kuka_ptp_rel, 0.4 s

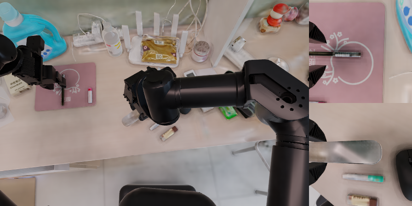R joints 75 -169 -75 -101 142 -43 -56, 380 79 97, -10 14 -98, -80 -60 0, 36. L joints 63 134 40 -62 143 63 22, 504 424 58, 8 1 -100, 12 -99 0, 40. Camera 167 11 849, 32 1 -95, 1 -100 -1

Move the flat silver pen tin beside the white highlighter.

R: PTP_REL {A1 2.69, A2 -0.26, A3 0.12, A4 0.69, A5 2.51, A6 -0.16, A7 0.20}
R: GRIP(25.6)
L: GRIP(40.3)
